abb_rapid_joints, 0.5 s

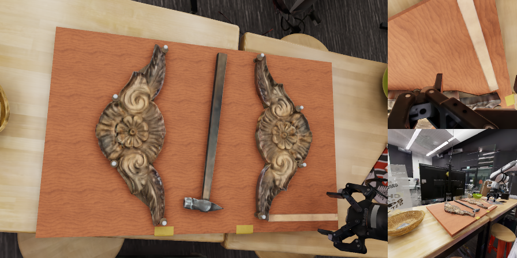R joints 5 -17 -52 -130 4 107 -107, 319 -283 96, 4 35 -94, -87 47 14, 89. Camera 449 193 732, 12 -24 -96, -5 -97 24
MoveAbsJ [4.9,-17.4,-51.8,-130.1,3.8,106.7,-107.1], vmax, fine, tool0;
g_MoveTo 88.6;

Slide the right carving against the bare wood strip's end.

MoveAbsJ [-0.9,-21.2,-40.1,-132.8,-1.4,106.5,-73.8], vmax, fine, tool0;
g_MoveTo 89.2;
